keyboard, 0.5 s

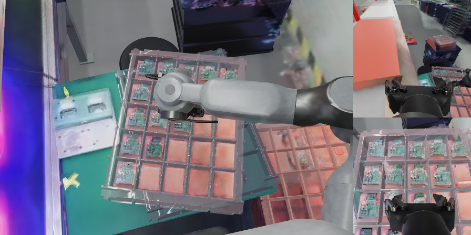R 15 927 472, 4 94 33, 99 0 -11, 88. L -382 449 238, 7 59 81, 100 -4 -6, 89. Camera 987, 0 90 44, 100 0 0

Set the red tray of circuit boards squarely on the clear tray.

R> d1 x55
